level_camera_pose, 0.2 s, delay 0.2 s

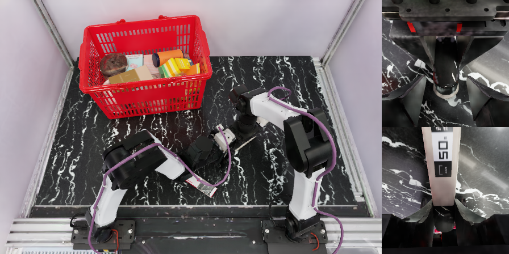R 149 922 474, -1 100 -1, 58 0 -81, 27. L 126 932 459, 77 34 54, 58 0 -82, 61. Camera 957, -1 86 51, 100 1 0
R537730369499600499558500419027 L531733365577534554558500418061

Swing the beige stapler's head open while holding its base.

R537730369499600499558500419021 L532735365576536554558500419060
